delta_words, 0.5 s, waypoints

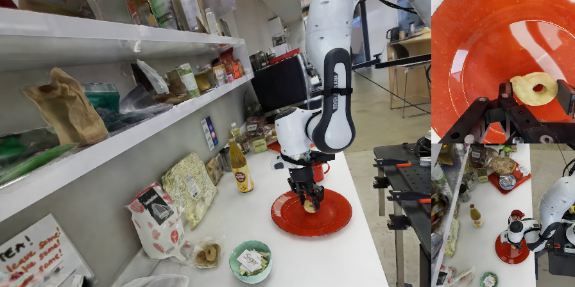R 180 505 627, 1 100 -1, 45 -2 -89, 52. Camera 537, -9 29 95, 95 31 0

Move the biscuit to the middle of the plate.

R left 7 down 14 tipaway 1 cw 1 close 13
